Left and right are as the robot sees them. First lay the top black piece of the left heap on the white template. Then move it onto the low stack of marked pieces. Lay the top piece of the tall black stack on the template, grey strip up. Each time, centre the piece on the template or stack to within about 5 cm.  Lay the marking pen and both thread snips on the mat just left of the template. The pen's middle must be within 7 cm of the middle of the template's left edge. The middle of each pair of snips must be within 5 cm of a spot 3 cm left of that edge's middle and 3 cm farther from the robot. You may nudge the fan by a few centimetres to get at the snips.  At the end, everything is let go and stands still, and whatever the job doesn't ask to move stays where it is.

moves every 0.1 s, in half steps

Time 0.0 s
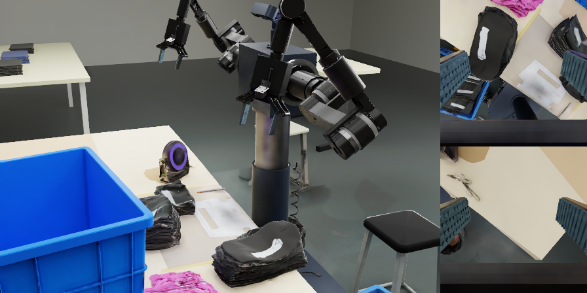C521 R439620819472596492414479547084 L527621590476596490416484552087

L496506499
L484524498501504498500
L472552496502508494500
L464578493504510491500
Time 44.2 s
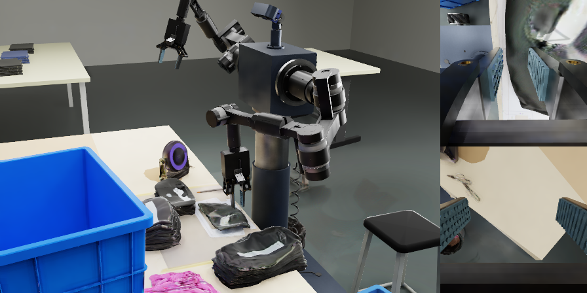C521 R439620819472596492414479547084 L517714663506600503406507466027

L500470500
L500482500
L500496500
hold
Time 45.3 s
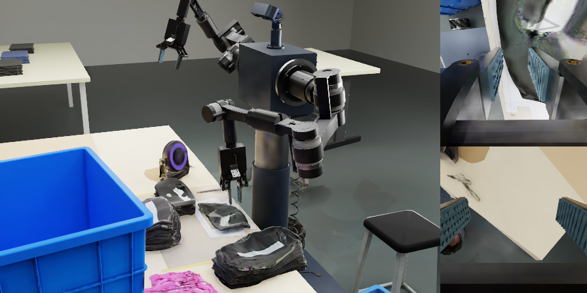C521 R439620819472596492414479547084 L513711665507600503403508478027

L469502527503534499500
L466502534504538500500
L464502538504540500500
L462502543504544500500
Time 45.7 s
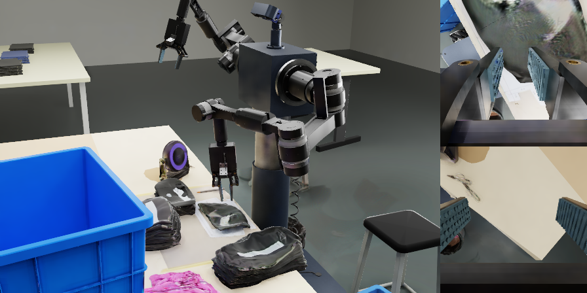C521 R439620819472596492414479547084 L506712672509600503401508508027

L462500550504548500500
L462500554504550500500
L465500559507550498500
L470498563507550498500
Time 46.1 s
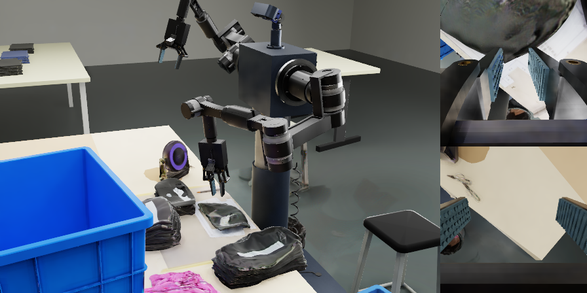C521 R439620819472596492414479547084 L499712681511599504409508540027

L473496565506550500500
L477496566506550500500
L480496565506548500500
L484496565506546500500
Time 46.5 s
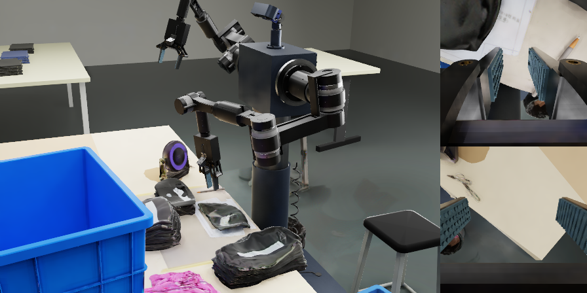C521 R439620819472596492414479547084 L493711696512599505433505574027

L487496562507542498500
L491494557505538498500
L495494552504534500500
L498496544504530501500
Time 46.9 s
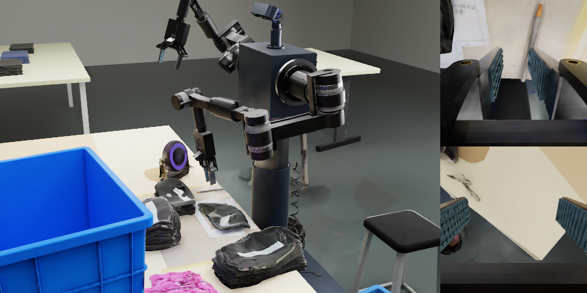C521 R439620819472596492414479547084 L491710707514599505457502590027

L497498535504524501500
L499498525503516499500
L501498515503510499500
L502498507
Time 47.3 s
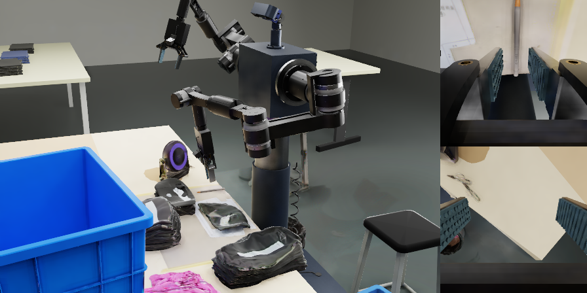C521 R439620819472596492414479547084 L491709712515599505467500594027

hold
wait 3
L500512500
L499524502
L499530502
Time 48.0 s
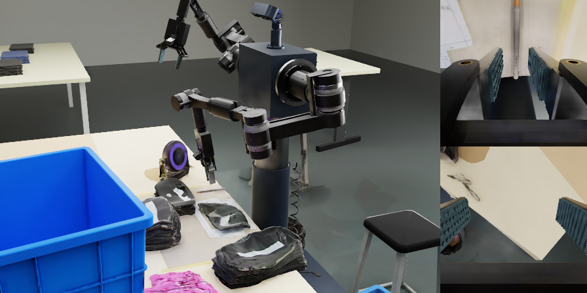C521 R439620819472596492414479547084 L491712712515599505467500594027

L499530502
L501526503
L501522503
L500522500
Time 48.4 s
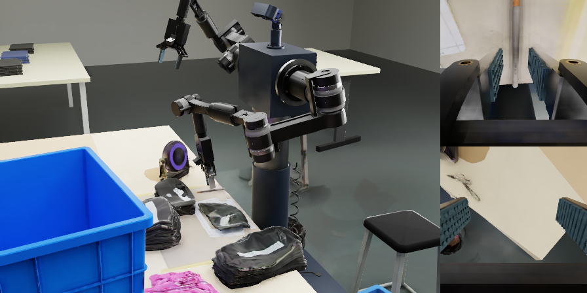C521 R439620819472596492414479547084 L491718712515599505467500594027

L500522500
L502520501
L502514501
L500510500
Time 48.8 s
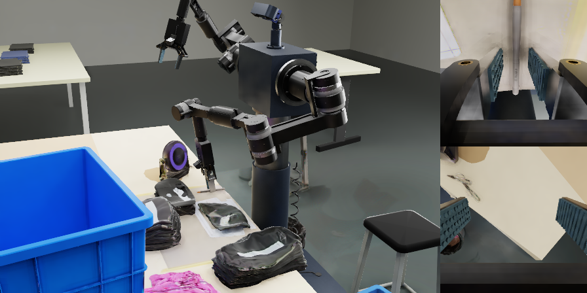C521 R439620819472596492414479547084 L491721712515599505467500594027

L499508502
L500508500
L500506500
L500504500497500501473
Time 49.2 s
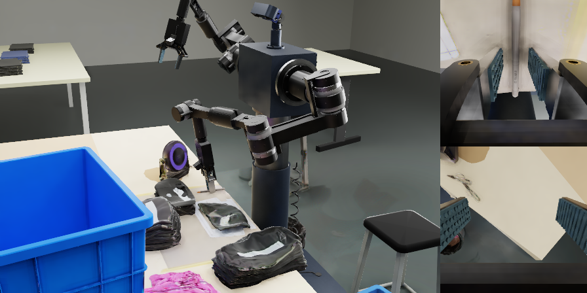C521 R439620819472596492414479547084 L491722713515599505467500595022

L500502500497500501473
L498502499500500500484
L501502492499500497494
L499496497498500499494
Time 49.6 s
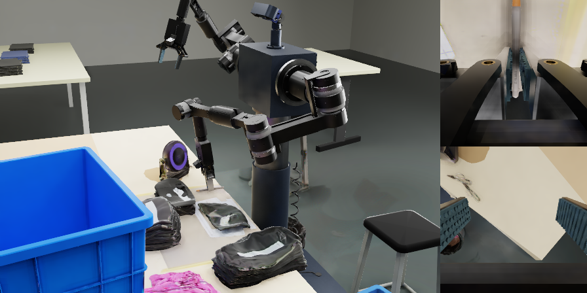C521 R439620819472596492414479547084 L491721713514599505468500595008

L500500500500500500494
L500500500500500500494
hold
hold
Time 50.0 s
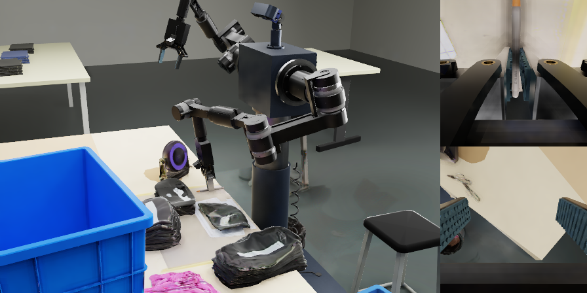C521 R439620819472596492414479547084 L491722713515599505468500595008

L501488498
L503476499
L503472499
L501478498
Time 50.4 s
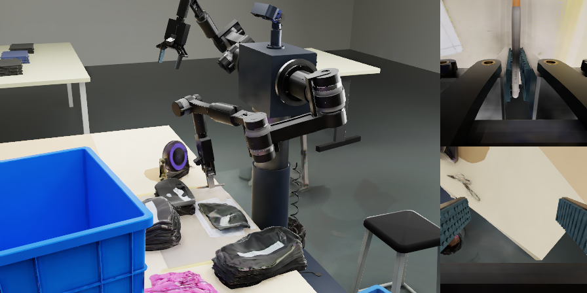C521 R439620819472596492414479547084 L491717713515599505468500595008

L501488498
hold
hold
hold
L498496493
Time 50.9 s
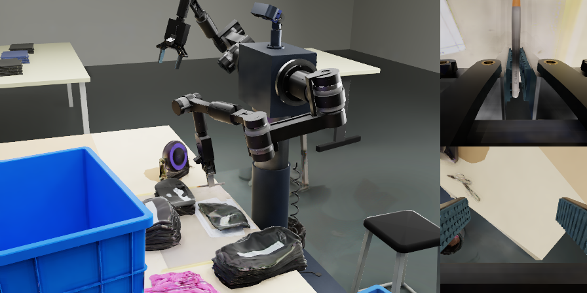C521 R439620819472596492414479547084 L491716713514599505468500595008

L497484469499506502494
L496468438499512504494
L497452411499516504494
L504438394499518504494
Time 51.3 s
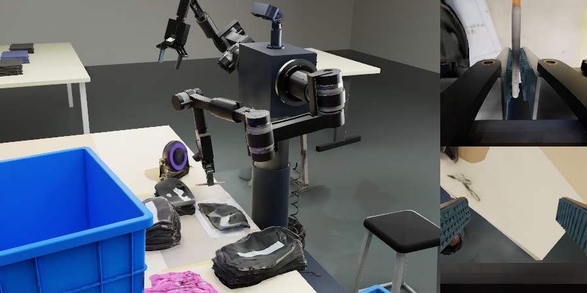C521 R439620819472596492414479547084 L491708699513599503478500598008

L515430388498520506494
L527428388498520506494
L537430396496520505494
L543436409496520505494
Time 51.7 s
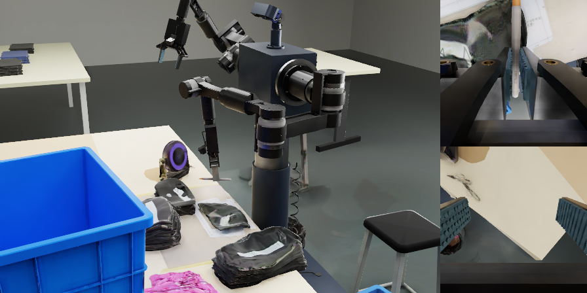C521 R439620819472596492414479547084 L498693677509600499494502600008

L545446427499516504494
L538460446499512502494
L523478468499506502494
L509492488
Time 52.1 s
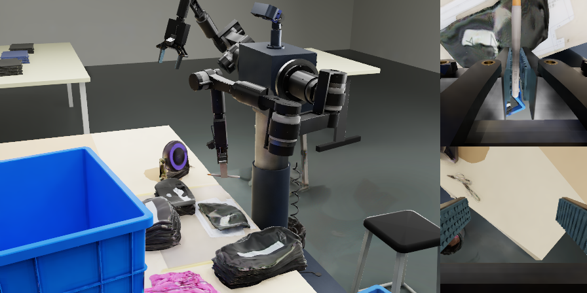C521 R439620819472596492414479547084 L505687667508600497502503600008

hold
hold
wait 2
L498506493
L495520468503496499494
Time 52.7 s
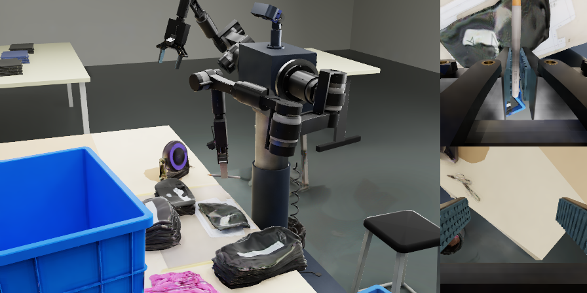C521 R439620819472596492414479547084 L505687666508600498501502600008

L492540437507490498494
L499560408508486497494
L513576385507484494494
L531584373503482493494
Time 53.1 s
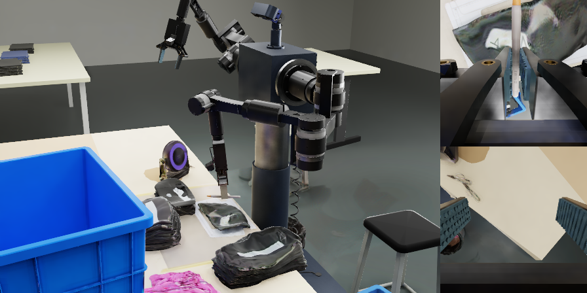C521 R439620819472596492414479547084 L506701645511599503493497600008

L549584371498482493494
L560574381497486492494
L558558404497490492494
L540536440498492495494
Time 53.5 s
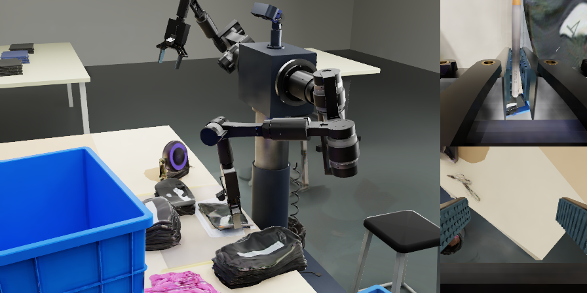C521 R439620819472596492414479547084 L517714623515599503484500599008

L517514479
L503502497
hold
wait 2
L500512500
